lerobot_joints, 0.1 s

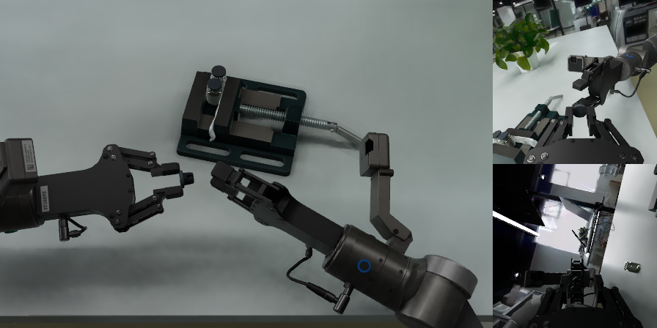R joints 19 21 -32 -74 96 35 28, 502 3 121, 47 87 16, 26 3 -97, 32. L joints -67 39 107 -59 -81 -50 -53, 495 57 127, 16 -99 3, -95 -16 -26, 18. Camera 155 8 735, 51 -4 -86, -1 -100 4
{"right_j1.pos": 18.9, "right_j2.pos": 21.5, "right_j3.pos": -31.5, "right_j4.pos": -74.3, "right_j5.pos": 96.2, "right_j6.pos": 35.2, "right_j7.pos": 28.4, "right_grip.pos": 45, "left_j1.pos": -67.0, "left_j2.pos": 39.3, "left_j3.pos": 107.4, "left_j4.pos": -58.7, "left_j5.pos": -81.4, "left_j6.pos": -49.7, "left_j7.pos": -52.6, "left_grip.pos": 25}

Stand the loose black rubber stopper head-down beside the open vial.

{"right_j1.pos": 19.1, "right_j2.pos": 21.0, "right_j3.pos": -31.3, "right_j4.pos": -73.7, "right_j5.pos": 96.5, "right_j6.pos": 35.2, "right_j7.pos": 29.0, "right_grip.pos": 44, "left_j1.pos": -64.6, "left_j2.pos": 39.1, "left_j3.pos": 104.1, "left_j4.pos": -57.9, "left_j5.pos": -79.3, "left_j6.pos": -49.6, "left_j7.pos": -52.5, "left_grip.pos": 18}
